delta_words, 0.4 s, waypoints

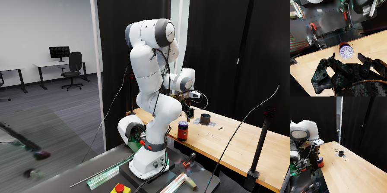R 261 536 1038, 0 100 -1, -43 1 90, 88. Camera 696, 0 34 94, 100 0 0

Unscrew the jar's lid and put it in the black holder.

R right 7 down 34 away 7 tipaway 0
